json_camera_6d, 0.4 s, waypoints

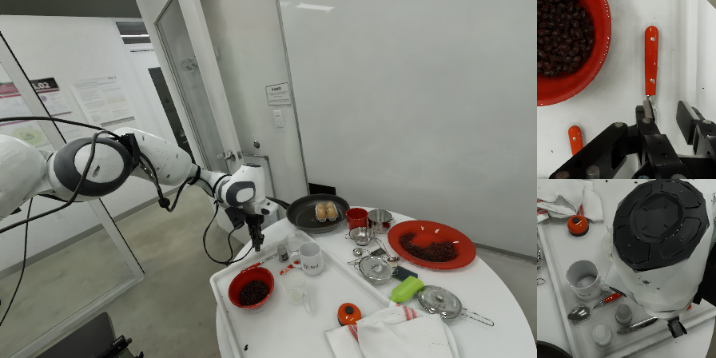R -49 272 874, 3 95 32, -40 -28 87, 29. Camera 666, -21 -90 -39
{"arm": {"position": [-0.049, 0.272, 0.874], "rotation": [-0.917, 0.148, -0.369, -0.397, -0.281, 0.874], "gripper": 0.029}}

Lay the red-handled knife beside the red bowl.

{"arm": {"position": [-0.049, 0.345, 0.893], "rotation": [-0.915, 0.147, -0.377, -0.404, -0.281, 0.871], "gripper": 0.028}}
